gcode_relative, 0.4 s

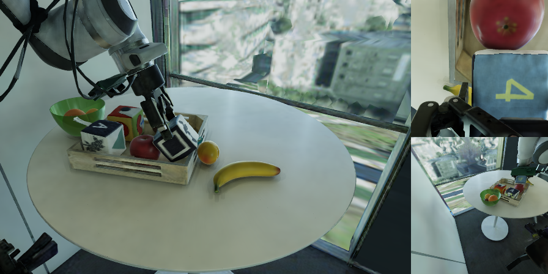R 581 -43 93, 13 -43 -89, 84 52 -13, 88. Camera 166 -416 398, 72 48 -50, 57 -82 3

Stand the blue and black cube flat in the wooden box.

G91 G1 X0.3 Y-0.2 Z-0.3 A0.0 B0.0 C0.0 S87.2
